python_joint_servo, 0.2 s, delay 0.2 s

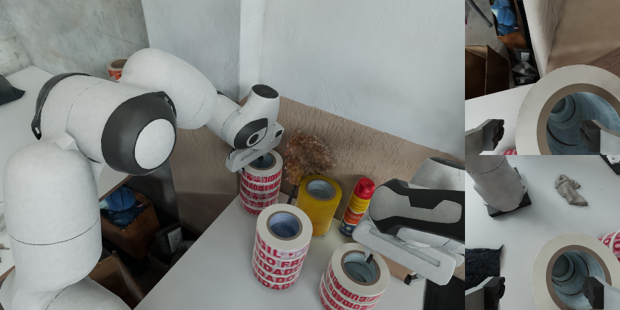R joints 10 -21 -6 -160 6 123 -113, 306 -266 219, -27 10 -96, 37 93 0, 77. L joints -13 17 -6 -117 14 137 -40, 574 118 219, 10 11 -99, 82 -57 2, 75. Camera -126 -6 873, 73 19 -66, 26 -97 0
right.servo_j([0.171, -0.375, -0.109, -2.792, 0.103, 2.150, -1.967])
right.gripper.move(0.077)
left.servo_j([-0.232, 0.303, -0.113, -2.040, 0.248, 2.383, -0.698])
left.gripper.move(0.075)

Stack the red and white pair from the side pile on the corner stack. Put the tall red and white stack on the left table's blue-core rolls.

right.gripper.move(0.078)
left.servo_j([-0.276, -0.016, -0.157, -2.283, 0.179, 2.285, -0.726])
left.gripper.move(0.078)
